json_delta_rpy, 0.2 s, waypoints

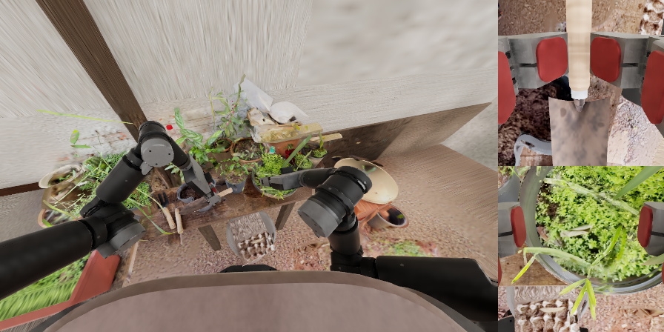R 489 -136 176, 62 14 -77, 20 -98 -1, 106. L 449 150 92, 11 -22 -97, -91 -41 -1, 11. Base. Camera 79 0 702, 68 -2 -73, -3 -100 0

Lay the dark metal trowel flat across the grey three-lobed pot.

{"right": {"position": {"x": 0.2, "y": 0.2, "z": -0.1}}, "left": {"position": {"x": 19.0, "y": 33.3, "z": -0.6}, "rotation": {"roll": 0.0, "pitch": -0.5, "yaw": -2.2}}}
